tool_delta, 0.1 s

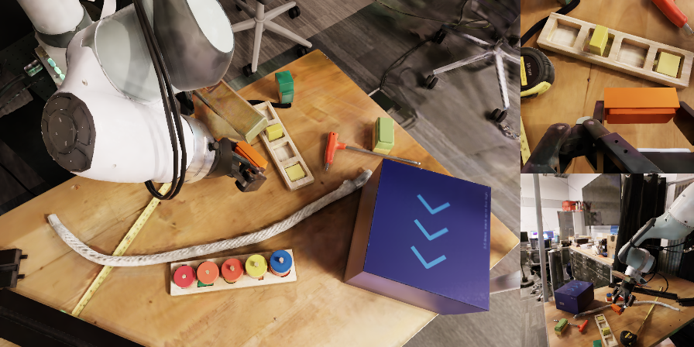R -24 524 294, 43 81 39, 67 1 -75, 63. Camera 602, 0 89 45, 100 0 0

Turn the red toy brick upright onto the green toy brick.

R525517511512487480460
